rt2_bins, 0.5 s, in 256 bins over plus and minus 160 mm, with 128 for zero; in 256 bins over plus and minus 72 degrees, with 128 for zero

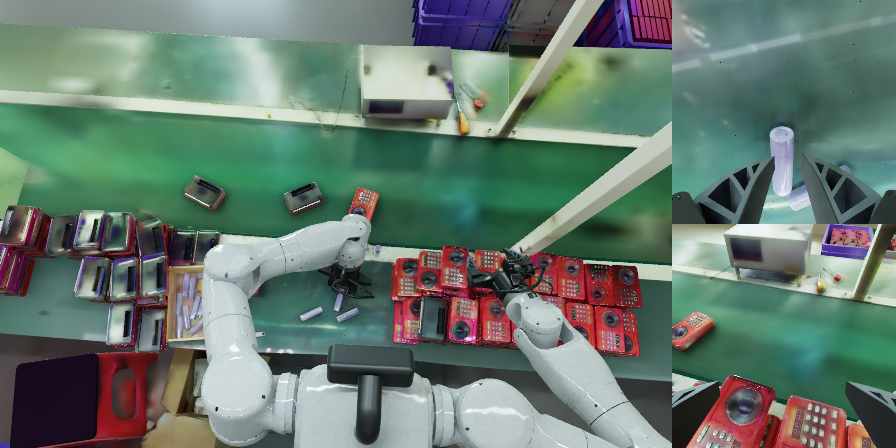R 366 -315 226, 79 21 -58, 27 -96 1, 89. L 289 46 33, -34 6 -94, -20 -98 1, 29. Camera 29 48 1366, 33 2 -94, 7 -100 0

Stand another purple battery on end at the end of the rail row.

0 128 128 128 128 128 128 1 124 129 116 128 129 128 255
